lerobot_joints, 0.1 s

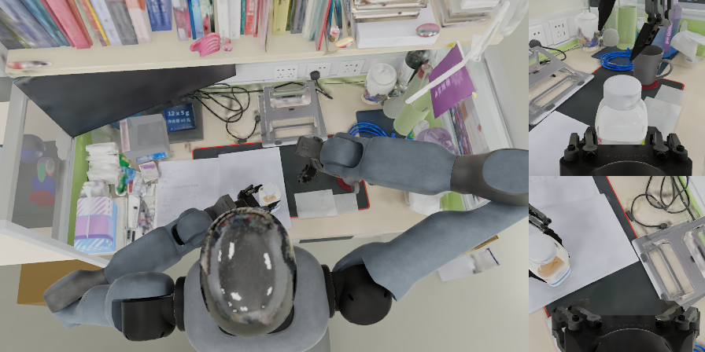R joints -100 -38 59 130 88 -41 3, 394 -166 178, 33 17 -93, 88 -41 24, 94. L joints 50 -42 23 -131 -37 36 -4, 325 -68 102, 42 -73 -53, -87 -50 0, 58. Camera -49 -21 1299, 34 -2 -94, -8 -100 -1
{"right_j1.pos": -100.0, "right_j2.pos": -37.7, "right_j3.pos": 59.4, "right_j4.pos": 130.4, "right_j5.pos": 88.2, "right_j6.pos": -40.6, "right_j7.pos": 3.5, "right_grip.pos": 91, "left_j1.pos": 49.6, "left_j2.pos": -42.2, "left_j3.pos": 23.0, "left_j4.pos": -130.7, "left_j5.pos": -37.4, "left_j6.pos": 35.7, "left_j7.pos": -4.0, "left_grip.pos": 56}

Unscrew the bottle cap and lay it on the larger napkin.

{"right_j1.pos": -97.3, "right_j2.pos": -49.8, "right_j3.pos": 61.6, "right_j4.pos": 127.4, "right_j5.pos": 82.5, "right_j6.pos": -38.9, "right_j7.pos": -12.4, "right_grip.pos": 79, "left_j1.pos": 49.6, "left_j2.pos": -42.1, "left_j3.pos": 23.4, "left_j4.pos": -129.9, "left_j5.pos": -36.8, "left_j6.pos": 34.6, "left_j7.pos": -3.7, "left_grip.pos": 16}
